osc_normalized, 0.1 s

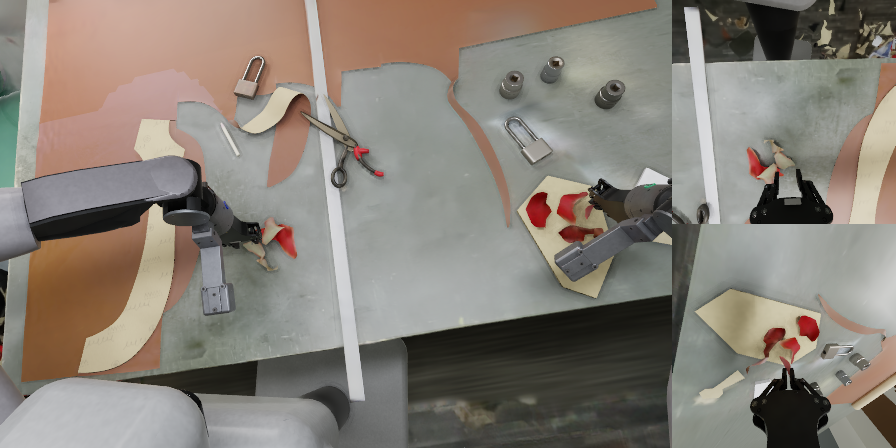R 419 -547 65, 37 1 -93, 71 65 28, 4. L 350 80 52, 1 0 -100, -17 99 0, 30. Camera 148 -206 852, 28 14 -95, 4 -99 -13

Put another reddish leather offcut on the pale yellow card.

[-0.002, -0.005, -0.022, 0.000, 0.000, 0.000, 1.00, -0.003, -0.014, 0.000, 0.000, 0.000, 0.000, 0.13]
